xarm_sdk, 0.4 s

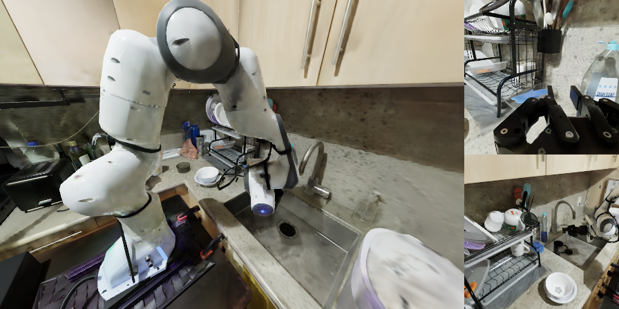R 571 -50 199, 82 58 -3, 58 -82 2, 34. Camera -9 -413 561, 62 66 -42, 73 -68 1
arm.set_servo_cartesian([570.5, -49.6, 199.5, 137.6, -88.0, 77.7])
arm.set_gripper_position(325)

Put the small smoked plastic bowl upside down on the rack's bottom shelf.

arm.set_servo_cartesian([547.6, 10.1, 219.5, 157.9, -84.0, 60.7])
arm.set_gripper_position(328)
